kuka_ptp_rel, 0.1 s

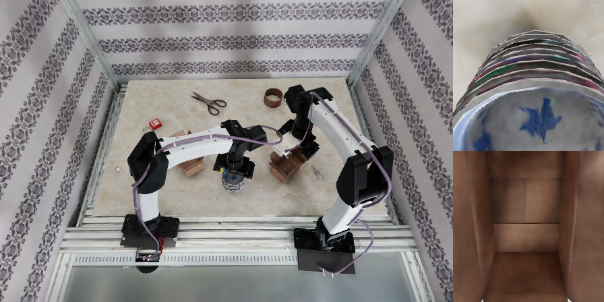R joints 22 97 88 -81 0 -113, 279 -188 161, -1 -1 -100, 70 71 -1, 84. L joints -54 106 86 -71 1 -46, 187 20 109, -1 1 -100, -17 -99 -1, 79. Camera -193 -7 925, 50 6 -87, 9 -100 -2

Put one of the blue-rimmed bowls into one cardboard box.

R: GRIP(85.1)
L: PTP_REL {A1 1.00, A2 -1.04, A3 2.17, A4 -2.70, A5 -0.18, A6 2.88}
L: GRIP(66.5)
